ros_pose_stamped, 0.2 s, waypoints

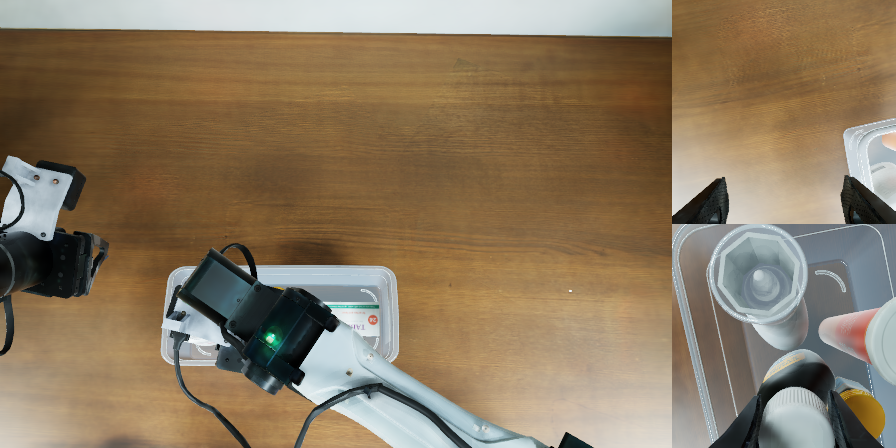R 214 125 119, 8 38 -92, 98 -17 1, 30. L 295 308 212, 40 -7 -91, -16 -99 1, 56. Camera 152 -1 790, 29 1 -96, 2 -100 0
right_pose: {position: {x: 0.2142, y: 0.1252, z: 0.1193}, orientation: {x: -0.751, y: -0.631, z: -0.154, w: 0.122}}
right_gripper: {position: 0.0303}
left_pose: {position: {x: 0.2948, y: 0.3077, z: 0.2122}, orientation: {x: 0.975, y: -0.080, z: 0.205, w: 0.020}}
left_gripper: {position: 0.0560}

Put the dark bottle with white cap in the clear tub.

right_pose: {position: {x: 0.2117, y: 0.1195, z: 0.1063}, orientation: {x: -0.753, y: -0.632, z: -0.142, w: 0.116}}
right_gripper: {position: 0.0199}
left_pose: {position: {x: 0.2949, y: 0.3077, z: 0.2122}, orientation: {x: 0.975, y: -0.080, z: 0.206, w: 0.020}}
